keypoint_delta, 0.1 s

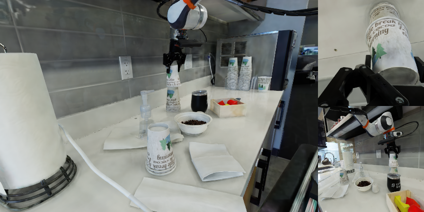R 75 74 879, -14 96 23, -82 2 -57, 66. Camera 302, -2 30 96, 100 6 0

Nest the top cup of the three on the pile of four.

R498541504492501497501498499
